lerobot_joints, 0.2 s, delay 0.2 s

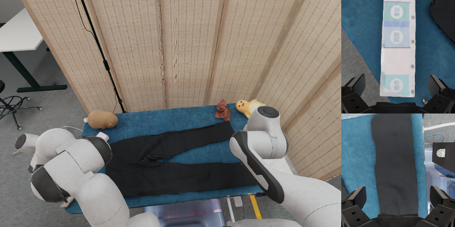R joints 0 -40 -1 -154 -1 113 46, 330 -258 307, -1 0 -100, -100 2 1, 85. L joints 23 25 28 -113 -42 132 63, 442 688 146, 29 -15 -94, -49 -87 -1, 85. Camera -40 70 1098, 63 1 -78, -1 -100 -3
{"right_j1.pos": -0.1, "right_j2.pos": -39.7, "right_j3.pos": -0.9, "right_j4.pos": -153.8, "right_j5.pos": -1.0, "right_j6.pos": 113.4, "right_j7.pos": 45.8, "right_grip.pos": 100, "left_j1.pos": 23.1, "left_j2.pos": 24.6, "left_j3.pos": 28.2, "left_j4.pos": -113.3, "left_j5.pos": -42.1, "left_j6.pos": 131.9, "left_j7.pos": 63.0, "left_grip.pos": 100}

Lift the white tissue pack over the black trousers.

{"right_j1.pos": -0.1, "right_j2.pos": -39.7, "right_j3.pos": -0.9, "right_j4.pos": -153.8, "right_j5.pos": -1.0, "right_j6.pos": 113.4, "right_j7.pos": 45.8, "right_grip.pos": 100, "left_j1.pos": 24.2, "left_j2.pos": 26.1, "left_j3.pos": 27.4, "left_j4.pos": -112.0, "left_j5.pos": -43.2, "left_j6.pos": 130.9, "left_j7.pos": 63.9, "left_grip.pos": 100}
